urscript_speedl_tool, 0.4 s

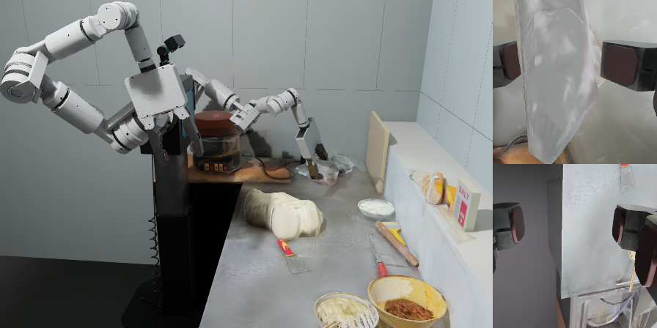R -202 451 1296, 31 95 -3, 95 -31 -10, 101. L 358 754 1924, 37 89 26, -40 41 -82, 61. Camera 871, 0 34 94, 100 0 0

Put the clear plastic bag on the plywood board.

speedl(in_tool([0.000, 0.000, 0.000, 0.00, 0.00, 0.00]), a=5) # right
rq_move(0) # right
speedl(in_tool([0.006, -0.007, -0.016, 0.00, 0.00, -0.02]), a=5) # left
rq_move(177) # left
